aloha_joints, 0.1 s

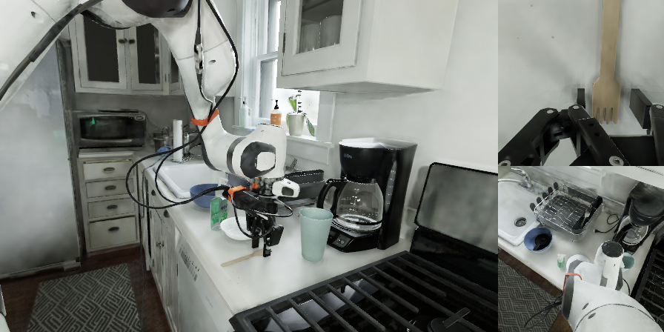R joints -18 34 3 -115 -2 148 12, 571 -152 13, -2 2 -100, 43 90 1, 49. Camera -69 -463 408, 85 48 -22, 50 -87 4
[-0.317, 0.591, 0.048, -2.014, -0.039, 2.582, 0.217, 0.56]

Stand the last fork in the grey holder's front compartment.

[-0.308, 0.604, 0.035, -2.007, -0.052, 2.612, 0.228, 0.56]
